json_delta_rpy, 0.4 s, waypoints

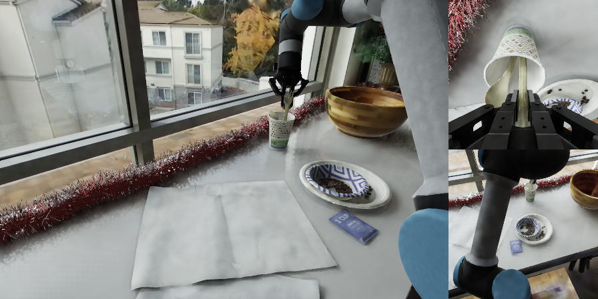R 595 -286 159, -33 40 -86, -76 -64 0, 10. Camera 157 420 390, 64 -63 -45, -69 -72 3

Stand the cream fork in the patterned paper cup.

{"arm": {"position": {"x": -1.7, "y": -1.2, "z": -19.6}, "rotation": {"roll": 0.0, "pitch": 0.1, "yaw": 0.0}, "grip": 0.30}}
